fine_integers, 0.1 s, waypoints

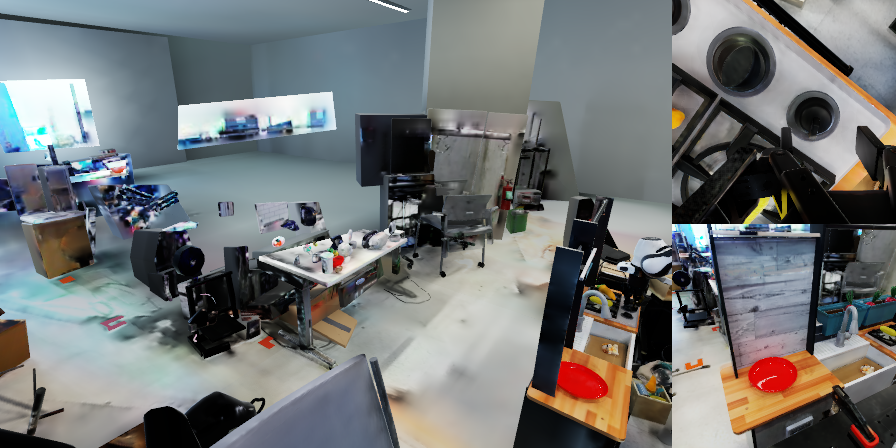R 535 -456 71, 0 0 -100, -65 76 0, 50. Camera 553 1550 992, 65 -69 -33, -73 -69 0
53513,-45633,7101,10792,-29462,-44,4972

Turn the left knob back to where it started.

53548,-45592,6801,10902,-29342,-29,4971
